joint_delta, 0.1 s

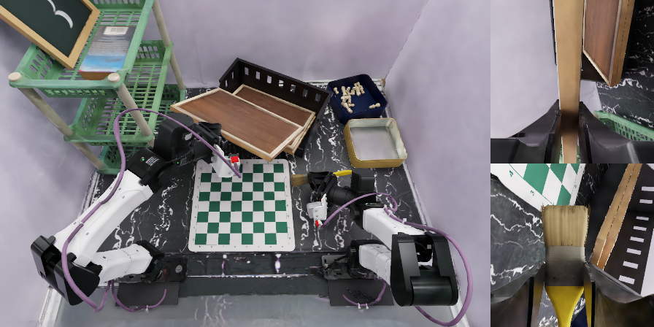R joints 0 63 11 10 -52 -112, 259 -191 73, 46 79 -41, 39 24 89, 37. L joints -35 66 65 -27 12 88, 303 94 296, 60 -66 -45, -40 25 -88, 14. Camera -183 15 948, 50 1 -86, -1 -100 -2

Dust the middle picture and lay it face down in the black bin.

R500500500500500500463 L502481509565505496486
